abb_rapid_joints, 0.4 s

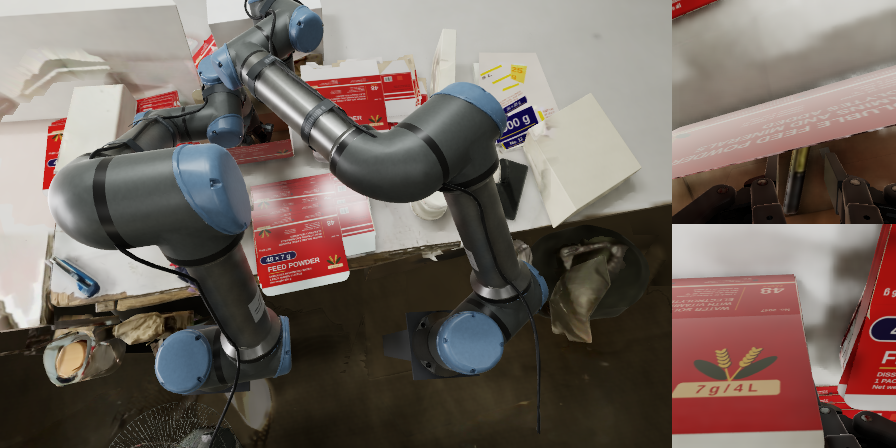R joints -52 -134 -57 -96 101 30, 602 79 130, -34 -2 -94, 8 -100 0, 3. L joints -84 -116 -105 -50 84 196, 589 178 22, -1 -10 -99, 19 98 -10, 34. Camera 6 -18 979, 32 -2 -95, -6 -100 0
T_ROB_R: MoveAbsJ [-52.5,-133.6,-57.0,-96.3,101.1,30.5], vmax, fine, tool0;
T_ROB_R: g_MoveTo 2.9;
T_ROB_L: MoveAbsJ [-84.2,-116.4,-105.4,-49.8,84.2,195.8], vmax, fine, tool0;
T_ROB_L: g_MoveTo 33.7;

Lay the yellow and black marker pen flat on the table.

T_ROB_R: g_MoveTo 0.0;
T_ROB_L: MoveAbsJ [-84.3,-116.7,-105.3,-49.9,84.2,195.7], vmax, fine, tool0;
T_ROB_L: g_MoveTo 0.0;
